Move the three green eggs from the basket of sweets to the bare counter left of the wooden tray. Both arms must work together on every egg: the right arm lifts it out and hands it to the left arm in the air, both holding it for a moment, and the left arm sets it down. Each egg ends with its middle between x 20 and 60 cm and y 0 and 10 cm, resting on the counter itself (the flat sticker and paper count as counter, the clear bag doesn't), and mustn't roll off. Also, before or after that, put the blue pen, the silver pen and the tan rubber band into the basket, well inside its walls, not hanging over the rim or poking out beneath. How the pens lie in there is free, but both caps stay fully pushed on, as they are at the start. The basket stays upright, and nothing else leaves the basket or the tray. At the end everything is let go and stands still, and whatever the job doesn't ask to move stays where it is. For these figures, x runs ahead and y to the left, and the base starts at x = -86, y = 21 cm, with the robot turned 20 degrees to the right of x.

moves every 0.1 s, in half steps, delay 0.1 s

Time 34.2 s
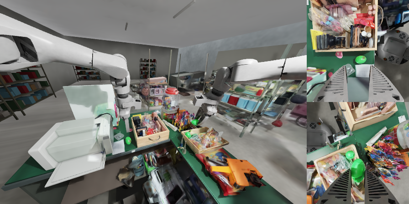C525 R580593375492597523510477597038e621505280 L459600368496598518532518407073e416482300 E500524

R429508517479542531500 L573438515523508483510e488470461
R425508522480544533500 L603452527527512475500
R423506524480544535500 L615470525525512471500
R423506524478544535500 L617484522521514469500
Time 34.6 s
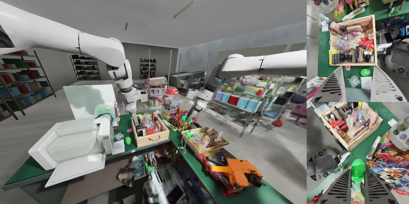C525 R562590379472595516541496591038e615508291 L476588372511593535530531410086e412478293 E500524

R423506524478544533500 L621490522520514467500
R423508522478544533500 L621492520520514467500
R425508520480542533500e483550531 L619492516519514469500
R429508521480542533500e489552525 L615492521519514471500
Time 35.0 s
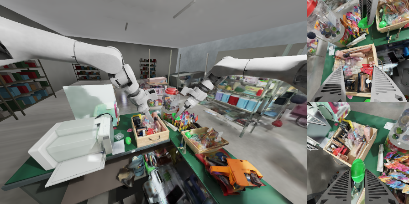C525 R543589384452587515564523573038e610514299 L501584378535581547530538412086e408483295 E500524

R445516513481536527500 L597494517517512475500e488554535
R459514514485528521500 L579498510513510479500e490554533
R472506509491518514500 L546512504505506486500
R486506509494512508500 L530508503504504492500
